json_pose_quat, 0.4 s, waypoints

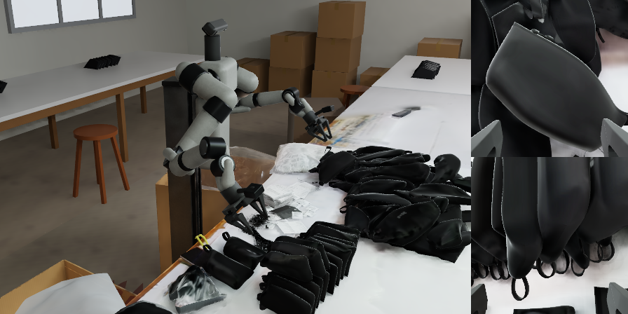R 324 -541 192, 65 -2 -76, -40 -86 -32, 71. L 448 297 197, 69 -24 -68, -26 -96 7, 58. Base. Camera 592 -1799 861, -24 91 -34, 97 26 0
{"right": {"position": [0.324, -0.541, 0.192], "rotation": [0.083, -0.905, 0.249, -0.335], "gripper": 0.071}, "left": {"position": [0.448, 0.297, 0.197], "rotation": [0.084, 0.910, -0.107, 0.391], "gripper": 0.058}, "base": [0.000, 0.000, 0.000]}

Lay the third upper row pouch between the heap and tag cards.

{"right": {"position": [0.411, -0.514, 0.204], "rotation": [0.007, -0.922, 0.222, -0.317], "gripper": 0.072}, "left": {"gripper": 0.060}, "base": [0.000, 0.000, 0.001]}
